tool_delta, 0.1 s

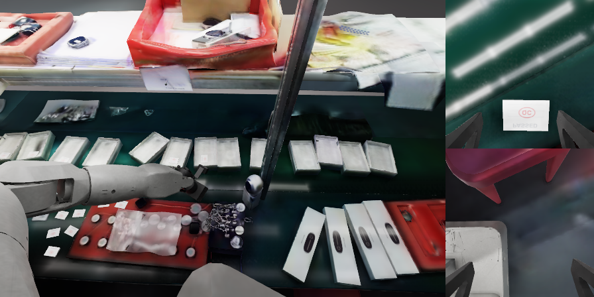R 401 1061 -106, 12 96 26, 89 1 -45, 89. L -126 889 454, 13 97 22, 85 1 -53, 69. Base. Head 26 52. Camera 912, -1 78 62, 100 1 0

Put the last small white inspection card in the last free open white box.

R500500500500500500500 L498500505500500500501 B500500500 E500501
